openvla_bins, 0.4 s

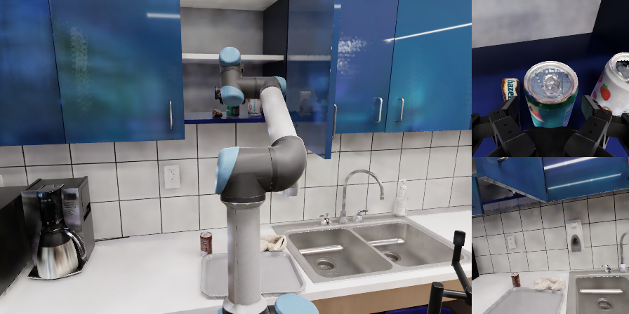R -13 -235 1368, 3 38 92, 100 0 -3, 79. Camera 784, 0 -98 -22

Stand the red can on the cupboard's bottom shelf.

128 128 128 128 128 128 238
